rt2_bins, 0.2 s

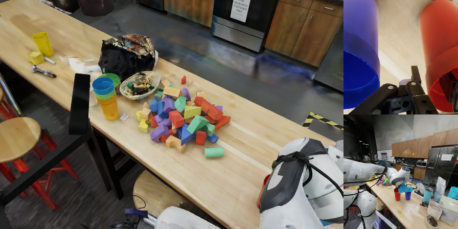R 301 -185 135, 26 27 -93, -64 76 4, 28. Camera -196 -18 871, 61 31 -73, 44 -90 -1

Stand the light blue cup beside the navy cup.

0 128 128 128 128 128 128 174
